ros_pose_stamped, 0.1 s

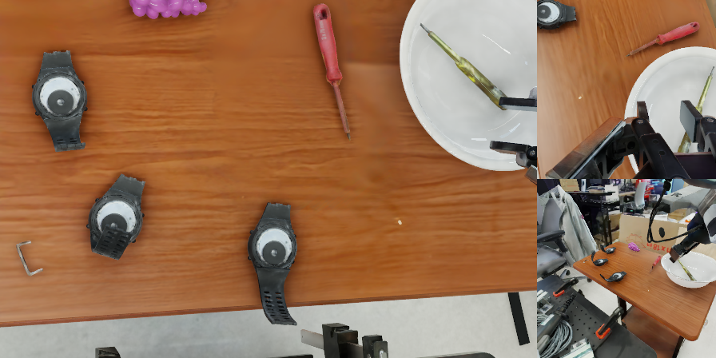R 563 -195 128, 23 47 -85, 97 -21 15, 36. Camera 445 198 719, 11 -27 -96, -3 -96 27
pose: {position: {x: 0.5632, y: -0.1950, z: 0.1277}, orientation: {x: -0.736, y: -0.620, z: -0.249, w: 0.107}}
gripper: {position: 0.0361}

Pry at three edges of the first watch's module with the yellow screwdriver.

pose: {position: {x: 0.5963, y: -0.2165, z: 0.1082}, orientation: {x: -0.779, y: -0.548, z: -0.272, w: 0.137}}
gripper: {position: 0.0359}
